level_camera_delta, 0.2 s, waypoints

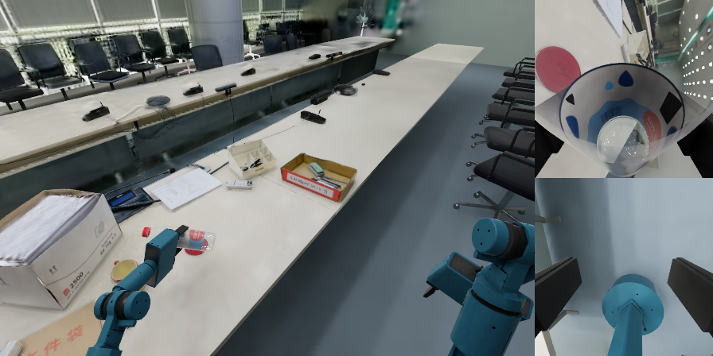R 425 593 320, 0 97 24, 71 17 -68, 72. L -279 645 572, 24 29 93, 27 -94 22, 63. Base. Camera 797, 0 58 82, 100 0 0

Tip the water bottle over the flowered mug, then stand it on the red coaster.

R500500500500500500500 L459502463495487484495 B500500500
